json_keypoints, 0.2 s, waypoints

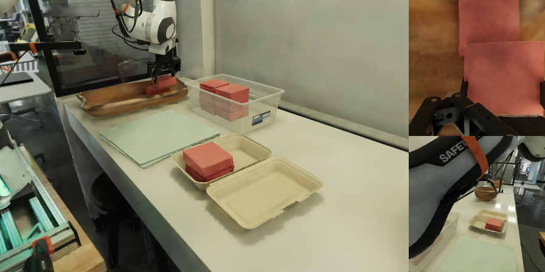R 678 336 87, 9 32 -94, 98 -20 2, 78. Camera 25 -689 409, 58 68 -45, 75 -66 -5
{"arm": {"points": [667.5, 297.3, 199.8, 629.9, 345.6, 85.5, 726.0, 326.0, 87.7]}}

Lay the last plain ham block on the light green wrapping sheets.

{"arm": {"points": [636.0, 258.7, 230.9, 613.7, 303.6, 118.1, 671.1, 293.9, 117.9]}}
